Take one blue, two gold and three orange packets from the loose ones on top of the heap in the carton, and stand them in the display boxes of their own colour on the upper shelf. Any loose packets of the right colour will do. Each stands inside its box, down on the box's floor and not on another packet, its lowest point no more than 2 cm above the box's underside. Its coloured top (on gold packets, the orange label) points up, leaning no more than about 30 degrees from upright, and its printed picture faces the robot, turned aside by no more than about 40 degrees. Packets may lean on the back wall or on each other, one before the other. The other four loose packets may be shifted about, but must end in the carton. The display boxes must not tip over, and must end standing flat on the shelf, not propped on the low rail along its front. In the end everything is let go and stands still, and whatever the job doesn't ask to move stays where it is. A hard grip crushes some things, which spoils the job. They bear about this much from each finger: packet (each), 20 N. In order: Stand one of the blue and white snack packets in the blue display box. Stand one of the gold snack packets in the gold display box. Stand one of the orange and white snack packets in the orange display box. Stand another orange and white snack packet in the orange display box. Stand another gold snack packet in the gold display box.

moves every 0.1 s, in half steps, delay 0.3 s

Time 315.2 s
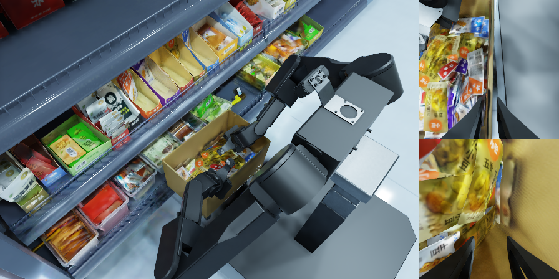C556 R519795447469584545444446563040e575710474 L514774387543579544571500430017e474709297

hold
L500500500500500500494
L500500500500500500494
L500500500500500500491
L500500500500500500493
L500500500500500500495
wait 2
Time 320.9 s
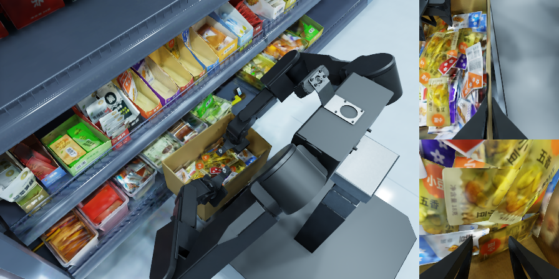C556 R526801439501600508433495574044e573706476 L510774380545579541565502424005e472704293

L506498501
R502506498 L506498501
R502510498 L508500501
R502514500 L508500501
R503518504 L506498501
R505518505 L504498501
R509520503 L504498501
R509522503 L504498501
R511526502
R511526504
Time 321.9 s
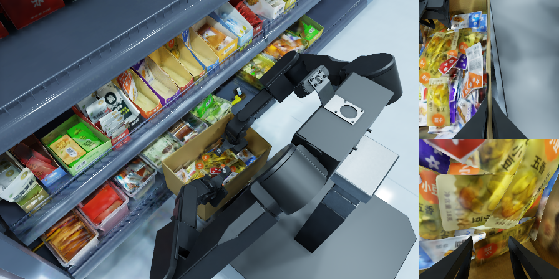C556 R524802439500600507433494574044e572706475 L510774380545579542565502424005e472704293

R513526506
R514522508
R500500500500500500500
hold
hold
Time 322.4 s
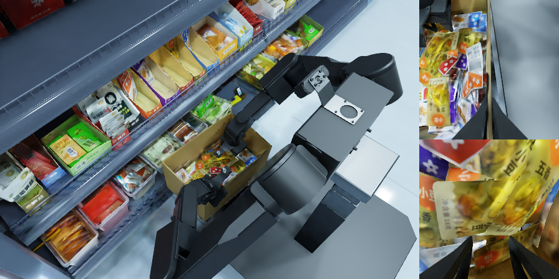C556 R524805439499600506433495574045e572707474 L510774380545579542566502425005e472704293

R506504497
R506504499
R502504502
R501502504
R501502506
R501504506
R501504508
R501504508
R501504508
R501504506
R501504506
R501504506
R501504508
R501502506
R501502506
R499502508
R500502510
R498502513
R498502513
R496502513
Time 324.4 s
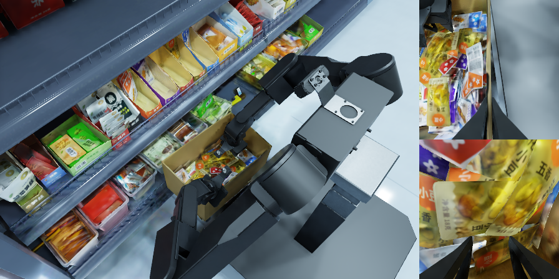C556 R524805439499600506432495573045e572707474 L510774380545579542566503425005e472704293

R496502513
R496502513
R497502515
R498502513
R496502513
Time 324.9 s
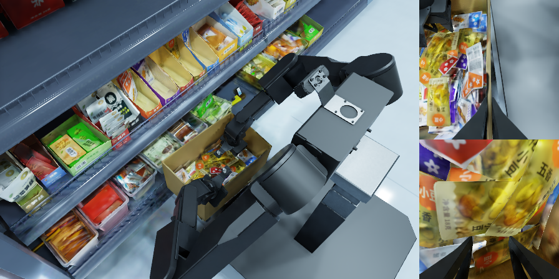C556 R524805439499600505432496573045e572707474 L510774380545579542566503425005e472704293

R498502513
R498502513
R497498515
R497496515
R495496515
R497496515
R497496515
R497498515
R497498515
R497496515
R497496515
R497498515
R497494515
R497492515
R497490515505502503500
R494490513505502503500
R496486511505500505500
R494484511507500505500
R495482515507500507500
R497482517507500507500
R498482521509502506500
R498482521509502505500
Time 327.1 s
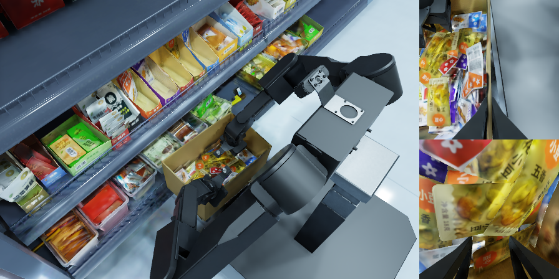C556 R523804439497600508432493573045e572707474 L510774380545579542566503425005e472704293

R497486519505500503500
R499488518
R500490520
R500490520
R500490520
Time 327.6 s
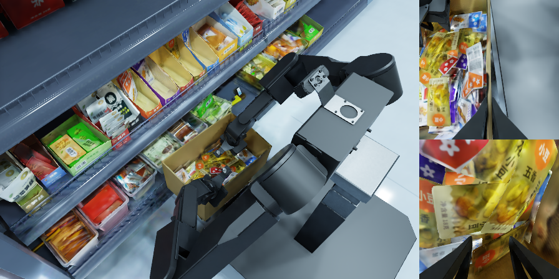C556 R522802439495599511433488573045e572707474 L510774380545579542566503425005e472704293

R499490518
R499494516
R499496506
R499498506
R499498504
hold
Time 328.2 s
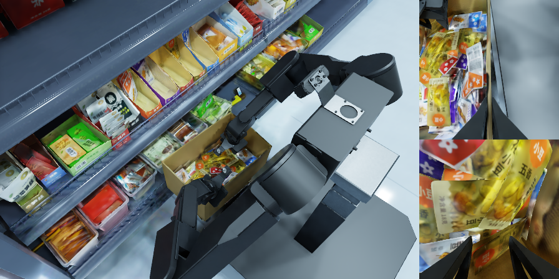C556 R522801440494599511433488573045e573706475 L510774380545579542566503425005e472704293

hold
R499496504507500507500
R499492504514500512500
R502492502514502512500
R506496499512502512500
R511502494510502510500
R517504483509500506500
R521506472509496506500
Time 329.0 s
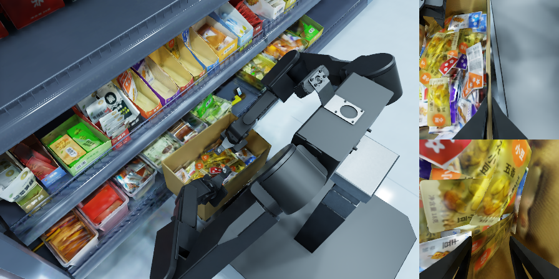C556 R519798443484596522435473571046e573706476 L510774380545579542566503425005e472704293

R523510468507496507500
R524512465505496507500
R524510465507496507500
R525512467507498505500
R522512466507496505500
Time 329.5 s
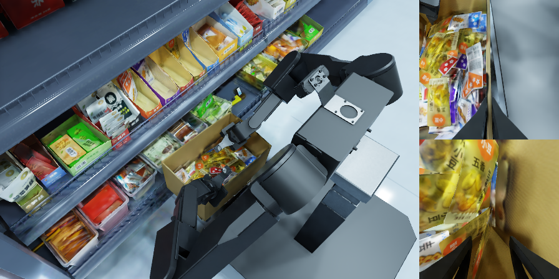C556 R517795447472589537442454567046e575707476 L510774380545579542566503425005e472704293

R520514466
R520516462495496497500
R516516463493498495500
R516516463493496495500
R516516463493496495500
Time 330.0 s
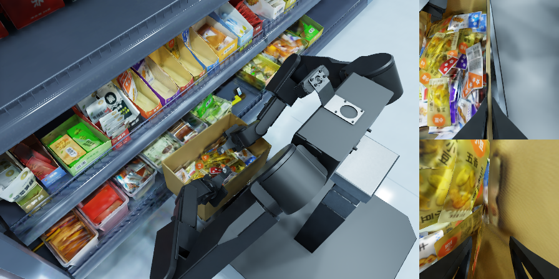C556 R518793448466582546446443561046e576710475 L510774380545579542566503425005e472704293

R516516465493498495500
R513512471493498497500
R505504481
R498500490
R497500492
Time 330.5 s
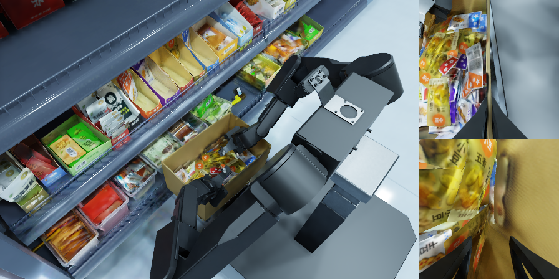C556 R521795445467583544445445562046e576711474 L510774380545579542566503425005e472704293

R499500494
hold
hold
hold
R503498506505500503495
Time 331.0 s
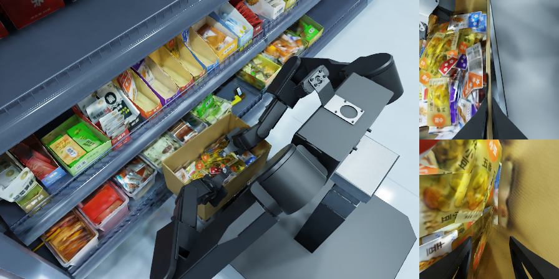C556 R520795444466583544444445562046e576711473 L510774380545579542566503425005e472704293

R504496511511502506495
R506498509509500503495
R504500511506500501495
R499496518507502505495
R500496520507500505495e519506503
R503498516504502501495e519506503
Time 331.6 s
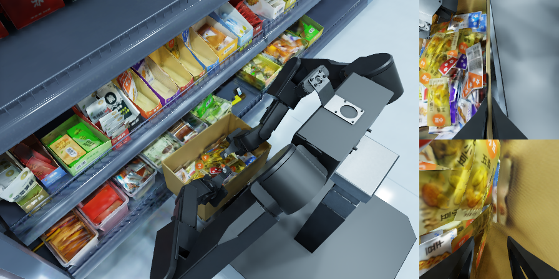C556 R521795444465581547446442560040e576712473 L510774380545579542566503425005e472704293

R505502517502506500495
R504500522502504502495
R502498524502504502495
R504498524504504499495
R502498522504504499495
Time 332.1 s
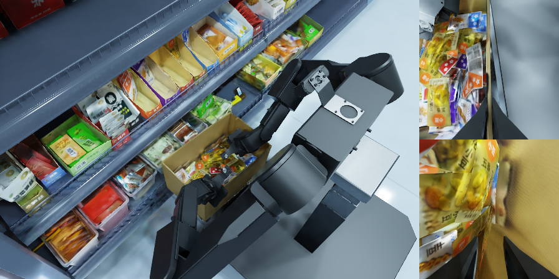C556 R521795444462580547446440559030e577713473 L510774380545579542566503425005e472704293

R499498514
R500498510
R499498506
R499498504
hold
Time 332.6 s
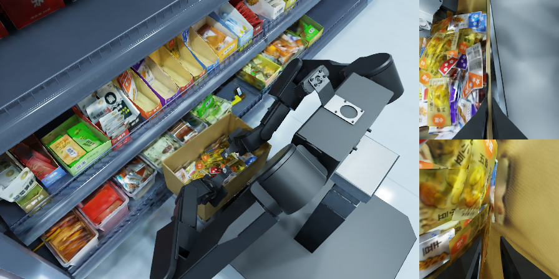C556 R521794445463579548447439559023e578713473 L510774380545579542566503425005e472704293

hold
R500500500500500500495
R500500500500498500495
R500500500500498500495
R500500500500500500495
R502502500500500500495
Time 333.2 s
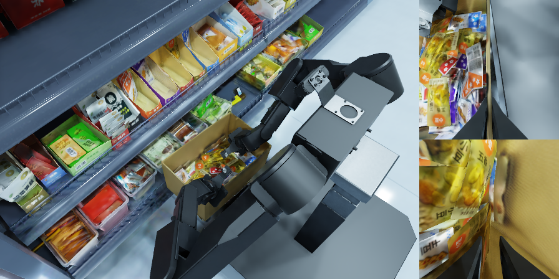C556 R521794445463579548447439559020e578713473 L510774380545579542566503425005e472704293

hold
hold
hold
hold
R500500498500500500495
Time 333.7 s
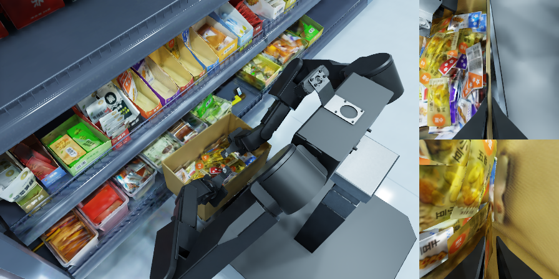C556 R521794446463579548447439559013e578713473 L510774380545579542566503425005e472704293

R500500498500500500495
hold
hold
hold
hold
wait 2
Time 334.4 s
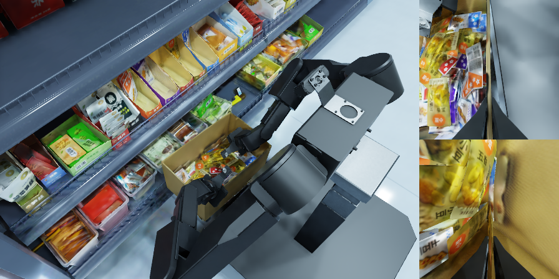C556 R521794446463579548447439559006e578713473 L510774380545579542566503425005e472704293

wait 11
R500500500500500500506
R500500500500500500506
hold
hold
hold
hold
R500500500500500500496
hold
hold
hold
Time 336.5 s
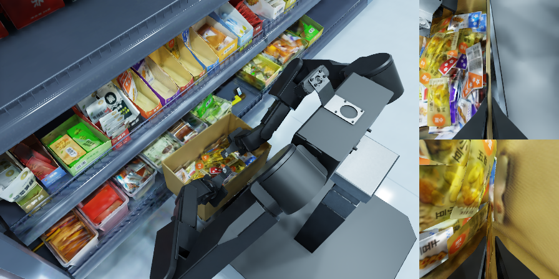C556 R521794446463579548447439559009e578713473 L510774380545579542566503425005e472704293

hold
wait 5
R501492496
R505484491 L500502500
R506478487 L500502500500500500514
R503474483 L498502500500500500511
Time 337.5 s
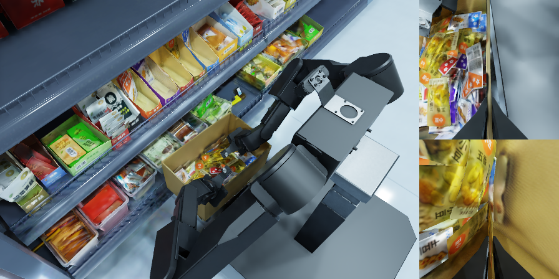C556 R521794446463579549447439559005e578713473 L510774380545579542566503425005e472704293

R500470486 L498502500500500500534
R498470490 L492506501498498500526
R497442484494492499500 L489486496498498500520
R496416478489486494500 L484466491498498502506
R491394473484482493500 L480448491500500502507
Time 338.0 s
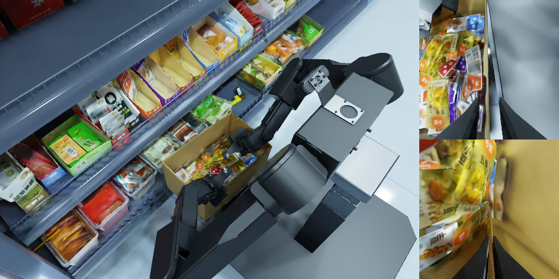C556 R523791443464579549446439559005e578712474 L511773380546578542565503424031e472704293

R485392470483480495500 L474442488501500504505
R486400466486472499500 L459442499503498504505
R485406470491468504500 L454440504
R484418468495456509500 L435442512503498506500
R478424465499446514500e488424522 L429444515503500506500
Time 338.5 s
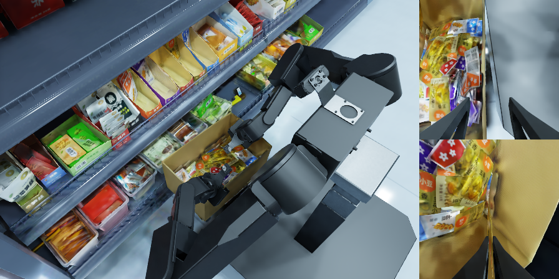C556 R522772437465586537434449555005e576700480 L510765377548578540565500424048e470699291

R481438471501444518500e493432519 L424448520503498506500
R483450475505444517500 L419454526501494506500
R490462475505446517500 L423458538499492506506
R486460476505444519500 L432460551501494506506
R486460478505446517500e517464515 L453468565502496502514
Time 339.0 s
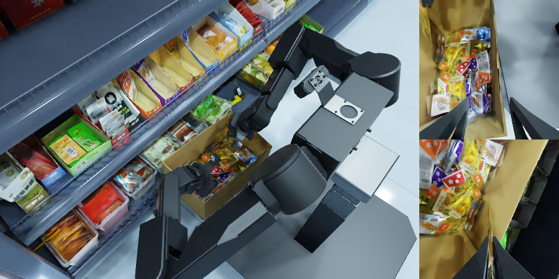C556 R516755428444582515422443525005e574684486 L500751380549577541562501422049e467691291

R484460480507448519500e521470515 L471474578502496500511
R482458477503450520500 L484482582500498500516
R482456477503446520500 L488484581500498502511
R480454481506446521500 L488484583502496500516
R483466485507450517500e509472506 L492484581502496500510
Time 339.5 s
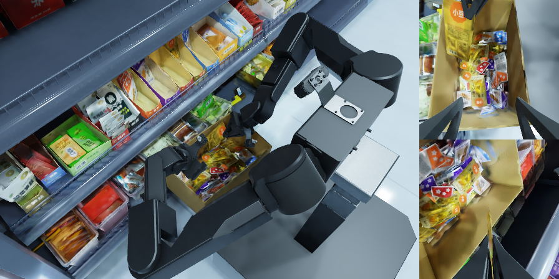C556 R511747420431571486431429483005e575675489 L490742393546578542564503423066e462690300

R489482498506474509500e511490504 L489494551500496500506
R488490512 L490496522
R495502515 L486504502
R496502513 L486502502e502506502
R496502513 L486502502
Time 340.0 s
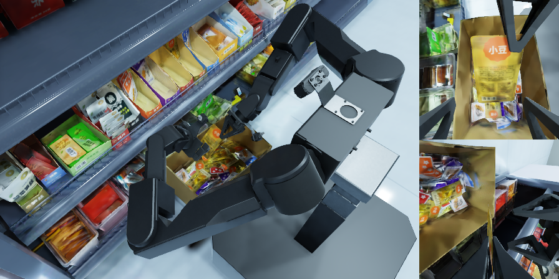C556 R509738413433562459454422457005e575668489 L491738409546577543564505423083e459693314

R496502513 L489500504
R495502509 L492504501
R497500505
hold
hold
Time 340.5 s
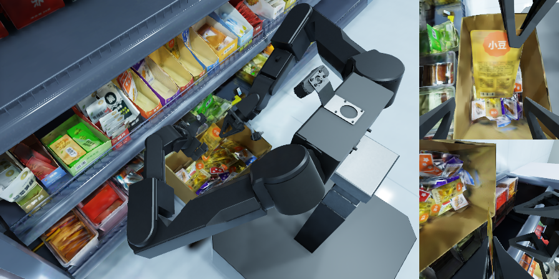C556 R508738414432562460454422457005e576668490 L489739409545578543565504424083e459693315

hold
hold
hold
hold
L513520504504502499500
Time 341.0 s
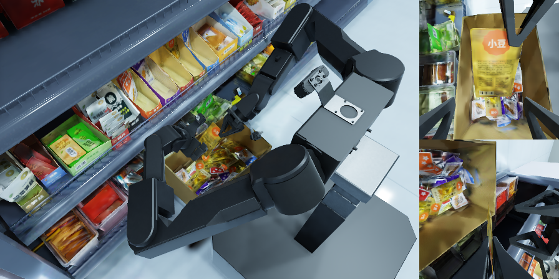C556 R508738414432562460454422457005e576668490 L489739409545578543565504425083e459693314

L523538506508504497500
L523536504506504497500
L516526507
L506520513
L512524512502500500500
L510516508
L505512505
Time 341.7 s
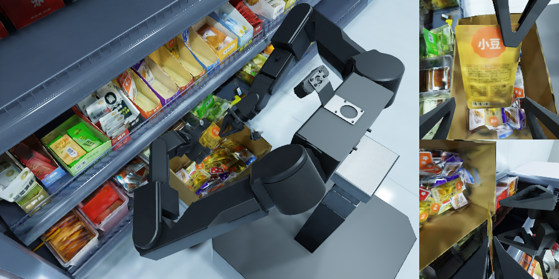C556 R508738414432562460454422457005e576668490 L493745410548575545564506423083e461699315

L501510508
L508514509
L508514509
L508514509
L505514507
